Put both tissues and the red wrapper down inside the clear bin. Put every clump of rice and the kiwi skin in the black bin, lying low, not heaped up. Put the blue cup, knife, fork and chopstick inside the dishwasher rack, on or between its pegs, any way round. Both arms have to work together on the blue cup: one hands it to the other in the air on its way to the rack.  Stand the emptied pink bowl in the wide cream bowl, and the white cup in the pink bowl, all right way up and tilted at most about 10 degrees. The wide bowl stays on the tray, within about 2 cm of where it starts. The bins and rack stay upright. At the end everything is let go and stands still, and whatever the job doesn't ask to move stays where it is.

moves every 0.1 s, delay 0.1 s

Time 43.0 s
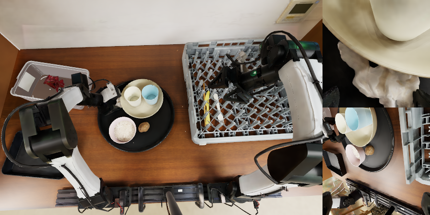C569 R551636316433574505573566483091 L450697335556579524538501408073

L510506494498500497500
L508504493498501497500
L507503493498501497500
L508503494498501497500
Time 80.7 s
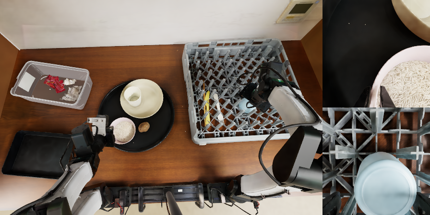C569 R604677327524593527573500432074 L448690302518570569598484490011

R499502501 L499503499498500500490
L499503499498500500494
L499503499498500500494
L499503499498500500494
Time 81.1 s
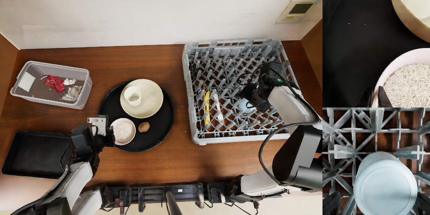C569 R604677327524593526573500432074 L448690302518570569598484490007

R499489501 L499493501
R499478501 L499484503
R494464506503498499500 L498464502
R489454509505496499500 L496447503
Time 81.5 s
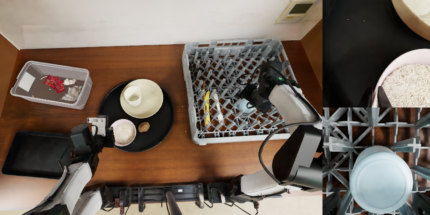C569 R603676325523595522573498432074 L448689299519574565598483491007

R478455509507491499500 L486439507507499502495
R465457511509486499500 L476441508509497503495
R464466509508485499500 L478458504506498502495
R462472507507485500518 L475467500505499502495
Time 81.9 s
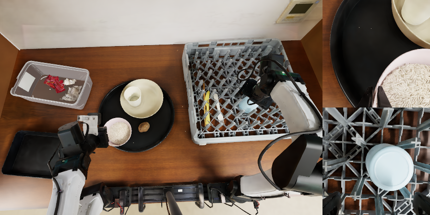C569 R598667326522594525578498438074 L444676297515575565599484496006

R460475506507484501518 L469470497505499502495
R454474506507482501509 L463469495505499503495
R465478504506486501500 L476471501506502503495
R464480502505487501500 L476473501506504503495
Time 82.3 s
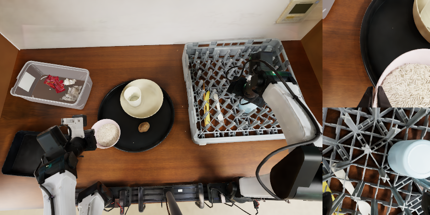C569 R587663328518593531587500451091 L433671294509576565599485504006

R460481502505486501500 L472477497505503502495
R451478503506483502500 L464478494504501503495
R462479503506487502500 L474479499505503503495
R462479503506487502500 L473479499505504503495
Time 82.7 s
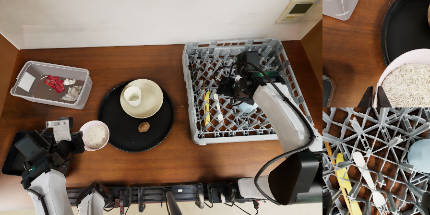C569 R576661329513593534593500463091 L423668291505576565599486508006

R459478503506486502500 L469481496505503502495
R450476504506484502500 L462480494505501503495
R461477503506487502500 L472481498505503504495
R461479503506487502500 L472482498505503504495
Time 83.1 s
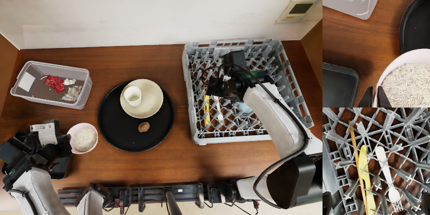C569 R564659329508593537597501476091 L413666287503576564598487512006

R458482503505487502500 L467484495505502503495
R450481503506484503500 L460485492505500503495
R461485503505488502500 L470485496505501503495
R461489503503488502500 L470485496505502503495
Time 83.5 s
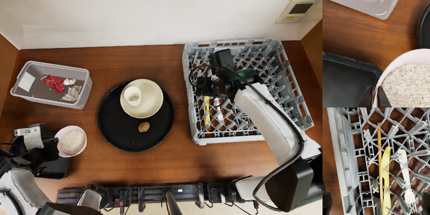C569 R552656330503591541599502490091 L402665284499577564598489515006

R457490504503487502500 L466486495504501503495
R449490504503484502500 L458487492504499503495
R460491502503487502500 L468488495504500503495
R460491503503487502500 L468490494504500503495
